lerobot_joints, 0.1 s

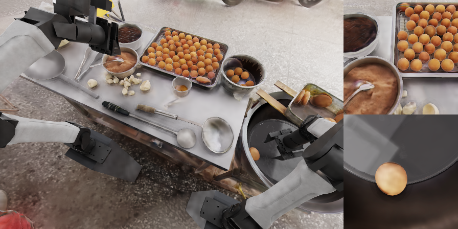R joints -22 134 84 -39 2 31, 353 -433 204, 1 -5 -100, -80 -60 2, 74. L joints 1 71 71 -42 -1 0, 330 312 524, 74 2 -67, 3 -100 -1, 42. Camera -13 -90 946, 41 19 -89, 42 -91 0
{"right_j1.pos": -22.1, "right_j2.pos": 134.1, "right_j3.pos": 84.1, "right_j4.pos": -38.6, "right_j5.pos": 2.1, "right_j6.pos": 30.7, "right_grip.pos": 100, "left_j1.pos": 0.7, "left_j2.pos": 70.7, "left_j3.pos": 71.4, "left_j4.pos": -42.5, "left_j5.pos": -0.7, "left_j6.pos": -0.3, "left_grip.pos": 56}

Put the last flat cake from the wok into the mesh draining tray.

{"right_j1.pos": -21.6, "right_j2.pos": 141.6, "right_j3.pos": 84.9, "right_j4.pos": -30.3, "right_j5.pos": 1.1, "right_j6.pos": 32.2, "right_grip.pos": 100, "left_j1.pos": 0.7, "left_j2.pos": 70.7, "left_j3.pos": 71.4, "left_j4.pos": -42.5, "left_j5.pos": -0.7, "left_j6.pos": -0.3, "left_grip.pos": 56}
